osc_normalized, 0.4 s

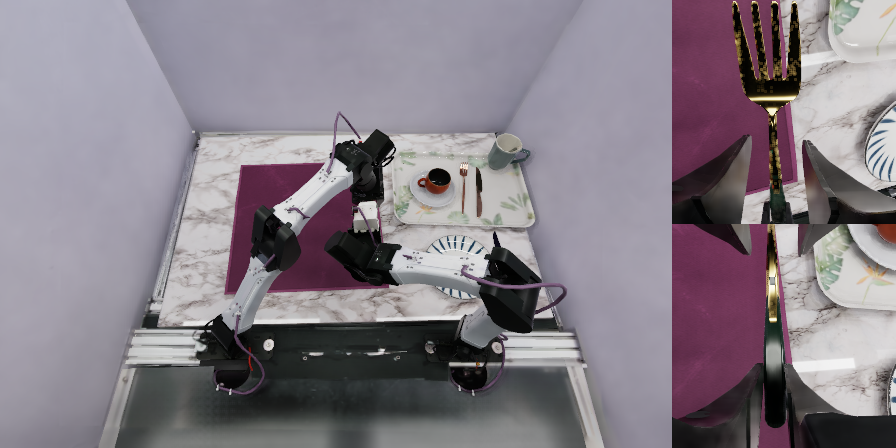R 274 -61 130, 90 -15 -40, -5 -97 25, 15. L 374 -64 144, 32 -26 -91, -5 -97 25, 36. Camera -158 32 947, 49 0 -87, 1 -100 0

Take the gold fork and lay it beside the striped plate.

[0.000, 0.000, 0.000, 0.000, 0.000, 0.000, 1.00, 0.002, -0.002, 0.002, 0.000, 0.000, 0.000, 0.16]
